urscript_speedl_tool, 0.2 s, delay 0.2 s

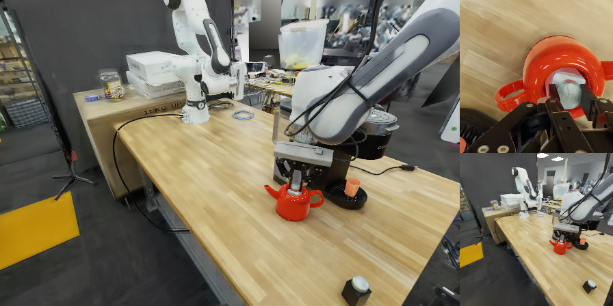R 195 434 545, 0 100 0, -92 0 40, 28. Camera 536, -1 50 87, 100 2 0

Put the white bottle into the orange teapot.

speedl(in_tool([0.000, 0.001, -0.005, 0.00, 0.00, 0.00]), a=5)
rq_move(137)
